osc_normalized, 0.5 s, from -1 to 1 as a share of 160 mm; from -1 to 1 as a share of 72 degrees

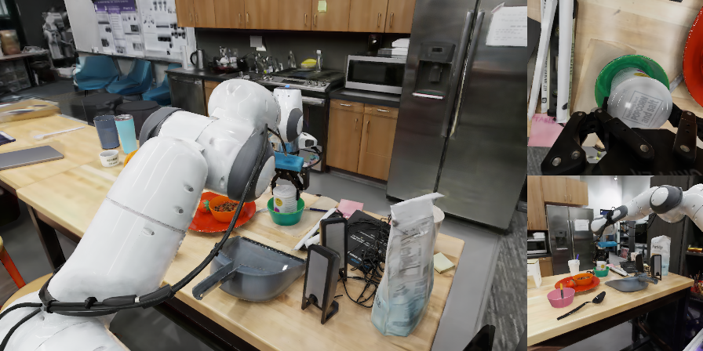R 747 56 79, -1 1 -100, -3 100 1, 79. Camera -122 -336 623, 79 43 -44, 46 -89 -3

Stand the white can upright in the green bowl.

[-0.004, -0.001, -0.018, -0.001, 0.001, -0.005, -1.00]
